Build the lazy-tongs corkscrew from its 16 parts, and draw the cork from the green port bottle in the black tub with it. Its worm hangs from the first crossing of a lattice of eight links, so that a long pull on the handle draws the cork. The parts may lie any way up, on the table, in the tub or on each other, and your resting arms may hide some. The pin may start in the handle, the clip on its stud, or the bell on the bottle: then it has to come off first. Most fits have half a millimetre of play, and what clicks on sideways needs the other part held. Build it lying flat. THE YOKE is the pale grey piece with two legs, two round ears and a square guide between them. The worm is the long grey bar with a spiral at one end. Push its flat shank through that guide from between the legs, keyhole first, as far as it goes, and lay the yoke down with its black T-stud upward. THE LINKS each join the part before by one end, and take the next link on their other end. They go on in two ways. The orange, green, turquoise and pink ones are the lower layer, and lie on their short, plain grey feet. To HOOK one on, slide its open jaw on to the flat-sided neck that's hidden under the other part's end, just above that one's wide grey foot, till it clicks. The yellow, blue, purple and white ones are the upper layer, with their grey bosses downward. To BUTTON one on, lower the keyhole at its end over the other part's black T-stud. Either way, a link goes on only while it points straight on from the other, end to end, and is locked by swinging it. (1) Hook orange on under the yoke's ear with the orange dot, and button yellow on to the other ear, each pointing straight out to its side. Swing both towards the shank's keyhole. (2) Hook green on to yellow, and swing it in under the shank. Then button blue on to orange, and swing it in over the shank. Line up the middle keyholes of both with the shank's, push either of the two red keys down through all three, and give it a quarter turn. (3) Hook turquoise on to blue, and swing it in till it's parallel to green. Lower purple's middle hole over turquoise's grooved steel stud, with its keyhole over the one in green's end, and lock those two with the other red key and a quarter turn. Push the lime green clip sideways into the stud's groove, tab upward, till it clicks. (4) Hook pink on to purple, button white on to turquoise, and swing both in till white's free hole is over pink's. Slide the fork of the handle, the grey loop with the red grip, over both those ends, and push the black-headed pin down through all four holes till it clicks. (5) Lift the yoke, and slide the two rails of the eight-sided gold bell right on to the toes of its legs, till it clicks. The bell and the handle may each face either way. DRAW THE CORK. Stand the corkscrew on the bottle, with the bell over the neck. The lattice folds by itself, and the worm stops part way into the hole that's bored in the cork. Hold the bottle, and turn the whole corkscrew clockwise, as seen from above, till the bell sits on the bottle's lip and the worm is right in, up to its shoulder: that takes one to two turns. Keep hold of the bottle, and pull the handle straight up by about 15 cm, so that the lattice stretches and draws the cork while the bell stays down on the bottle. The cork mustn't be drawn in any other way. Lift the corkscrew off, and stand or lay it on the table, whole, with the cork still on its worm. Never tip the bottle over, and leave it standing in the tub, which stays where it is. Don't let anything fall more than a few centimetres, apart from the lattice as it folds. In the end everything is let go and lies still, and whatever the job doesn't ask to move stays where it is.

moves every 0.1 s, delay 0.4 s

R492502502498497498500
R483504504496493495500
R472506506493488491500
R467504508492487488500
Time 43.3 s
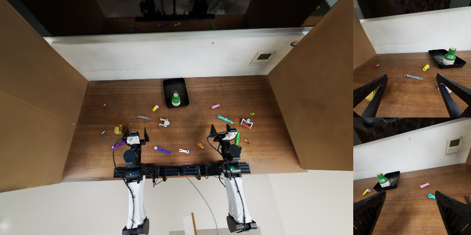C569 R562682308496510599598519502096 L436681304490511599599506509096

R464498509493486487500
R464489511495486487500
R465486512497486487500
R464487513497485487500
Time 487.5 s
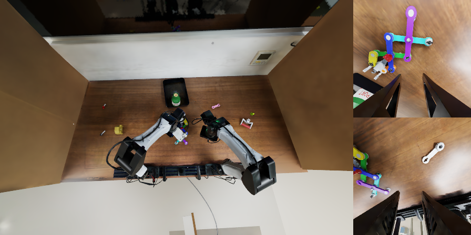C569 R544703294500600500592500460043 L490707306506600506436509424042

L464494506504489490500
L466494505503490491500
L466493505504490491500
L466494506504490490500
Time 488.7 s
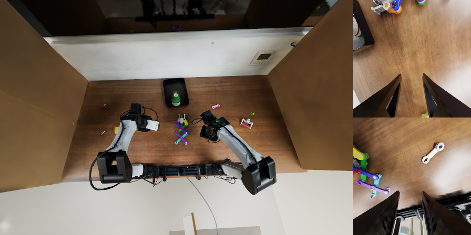C569 R544703294500600500592500460043 L451704317526594521486525404042

L467495513505490491500
L467493515506490492500
L465492517507489492500
L464492517507489491500
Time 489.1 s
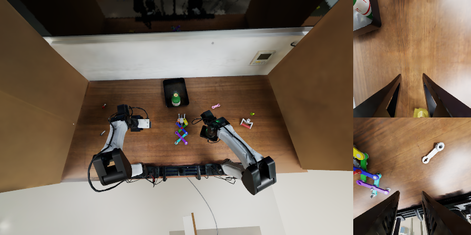C569 R544703294500600500592500460043 L439703318531591527503528404042

L465493516506489492500
L465495516506488492484
L463496516506488492484
L465496515506488492492
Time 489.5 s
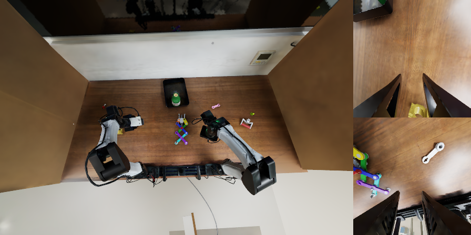C569 R544703294500600500592500460043 L428704322534588534520528406042

L463497515506486491500
L462498516506485491500
L464498515505486491500
L463499514504486490500
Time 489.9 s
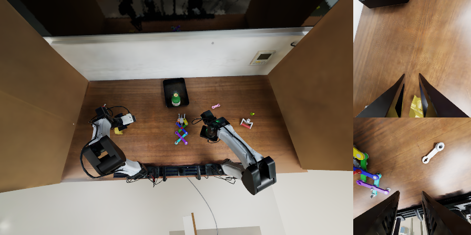C569 R544703294500600500592500460043 L415704325536584541535529411027

L461498515505485490500
L463498514505485491500
L463499514505485491500
L461499515505484490500
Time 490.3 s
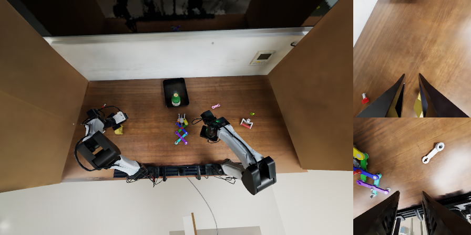C569 R544703294500600500592500460043 L403706329536579549551527418027

L462499514504485491500
L461500512504485490500
L460499513504484490500
L462499513504485490500
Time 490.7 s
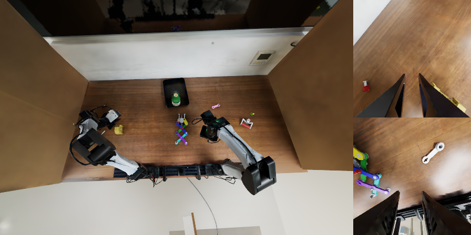C569 R544703294500600500592500460043 L391708333535574557565525428027

L461500512504484490500
L459500513505484490500
L462500511504485490500
L461500510504484489500
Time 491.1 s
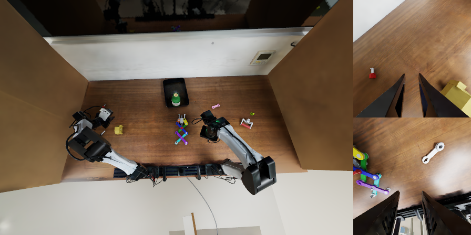C569 R544703294500600500592500460043 L378710337531570564578520440027

L459500512504484489500
L461500511504485489500
L465502512503486490500
L471503512503487491500
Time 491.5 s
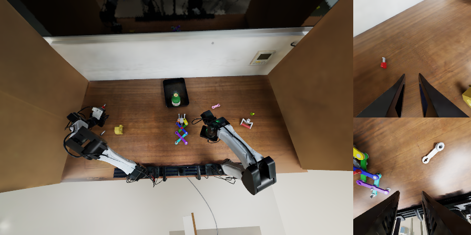C569 R544703294500600500592500460043 L366712341527566570588514454027

L475503513503489492500
L479502511502491493500
L485500506502493495500
L490500507502496497500
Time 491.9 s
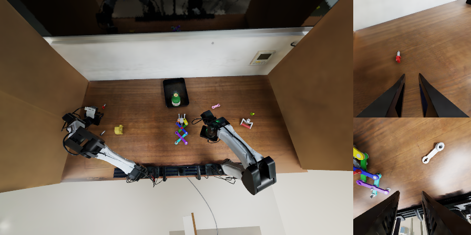C569 R544703294500600500592500460043 L354714345521562576594507468027

L494500508502497499500
L496502509
L499503509
L500504509
